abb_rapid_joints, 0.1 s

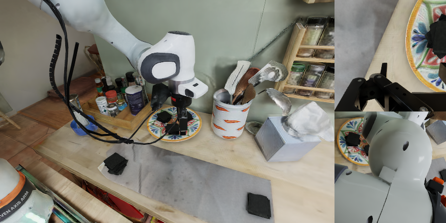R joints -20 17 -13 -122 5 138 22, 473 -317 89, -3 -1 -100, 86 50 -3, 77. Camera 34 -536 524, 68 44 -58, 49 -87 -7
MoveAbsJ [-20.3,16.6,-13.3,-121.7,4.7,137.6,21.6], vmax, fine, tool0;
g_MoveTo 76.8;

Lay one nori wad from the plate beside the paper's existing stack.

MoveAbsJ [-21.0,16.3,-12.8,-122.2,6.8,139.1,19.2], vmax, fine, tool0;
g_MoveTo 76.6;
